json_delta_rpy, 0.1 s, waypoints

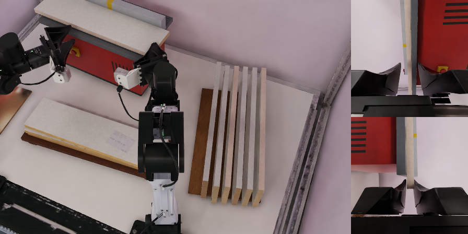R 465 -112 238, 72 69 0, 0 0 100, 15. L 438 150 238, 74 -67 -1, 0 1 -100, 47. Camera -309 -439 1073, 55 18 -82, 31 -95 0

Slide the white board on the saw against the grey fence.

{"right": {"position": {"x": -50.5, "y": 25.5, "z": 20.0}, "rotation": {"roll": 0.1, "pitch": 0.4, "yaw": -8.2}, "grip": 0.00}, "left": {"position": {"x": 0.0, "y": 0.0, "z": -2.5}, "grip": 0.58}}
